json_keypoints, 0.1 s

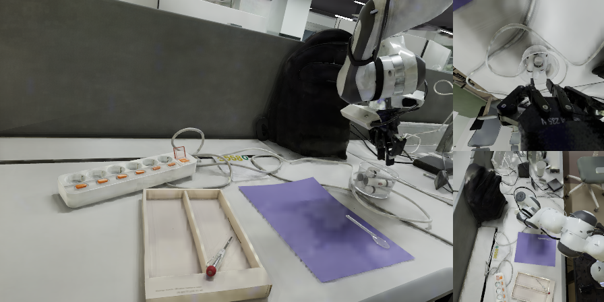R 536 -489 109, -13 -36 -92, 94 -34 0, 38. Camera 78 330 350, 80 -48 -36, -45 -88 18
{"arm": {"points": [551.6, -445.9, 219.6, 508.8, -479.4, 108.7, 563.7, -499.3, 109.0]}}

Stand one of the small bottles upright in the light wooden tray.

{"arm": {"points": [549.8, -443.5, 212.9, 507.0, -476.1, 101.8, 561.4, -496.3, 101.9]}}
